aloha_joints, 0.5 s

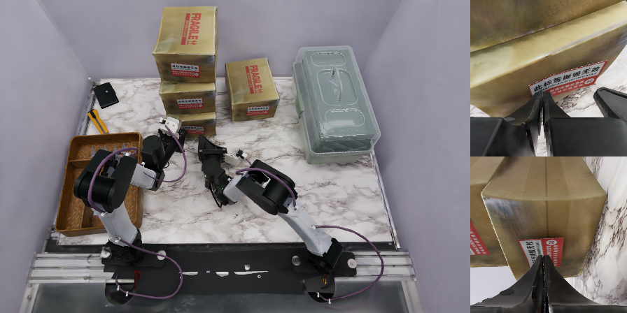R joints 57 140 71 69 52 89, 407 111 70, 100 7 -2, -2 -1 -100, 0. L joints -13 104 29 68 7 1, 424 187 79, 93 -35 -14, -35 -94 0, 0. Camera -133 -19 982, 46 1 -89, 4 -100 1
[-0.234, 1.820, 0.512, 1.181, 0.125, 0.011, 0.00, 0.993, 2.444, 1.237, 1.202, 0.916, 1.562, 0.00]

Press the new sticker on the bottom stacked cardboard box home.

[-0.234, 1.820, 0.511, 1.182, 0.125, 0.011, 0.00, 0.985, 2.437, 1.248, 1.172, 0.916, 1.562, 0.00]
